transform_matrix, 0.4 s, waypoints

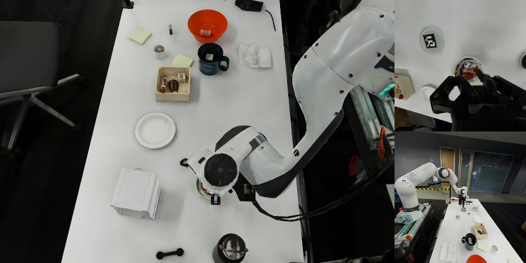R 586 313 90, -3 -21 -98, 8 97 -21, 48. Camera 659 591 1012, -3 -45 -89, -100 6 0
matrix: -0.996 0.081 -0.033 0.586 0.086 0.974 -0.211 0.313 0.015 -0.213 -0.977 0.090; gripper: 0.048

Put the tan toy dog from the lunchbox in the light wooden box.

matrix: -0.997 0.081 -0.018 0.590 0.082 0.975 -0.205 0.313 0.001 -0.206 -0.979 0.074
